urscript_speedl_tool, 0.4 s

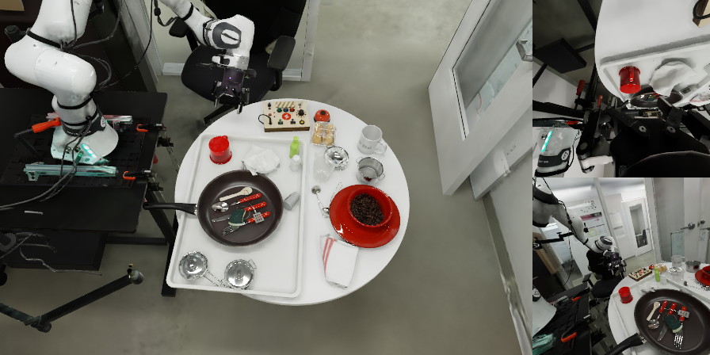R -154 1119 980, -23 74 -63, 94 1 -33, 89. Camera 1284, 0 85 52, 100 0 0

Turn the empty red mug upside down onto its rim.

speedl(in_tool([0.002, 0.001, 0.001, 0.00, 0.00, 0.00]), a=5)
rq_move(1)
